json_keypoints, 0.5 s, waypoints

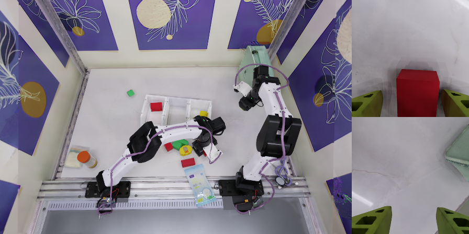R 382 -372 136, 29 -5 -96, 63 -75 23, 41. L 182 -159 18, -8 -20 -98, -53 84 -13, 54. Camera -164 -11 946, 50 0 -86, -1 -100 -1
{"right": {"points": [347.2, -365.8, 250.3, 362.8, -348.9, 128.7, 400.7, -394.1, 142.4]}, "left": {"points": [191.3, -134.8, 135.3, 162.2, -127.5, 13.4, 201.3, -189.8, 22.9]}}

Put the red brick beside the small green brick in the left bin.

{"right": {"points": [347.2, -365.8, 250.3, 362.9, -349.0, 128.7, 400.7, -394.1, 142.4]}, "left": {"points": [187.4, -132.5, 136.8, 167.1, -138.5, 17.1, 187.1, -171.0, 21.5]}}
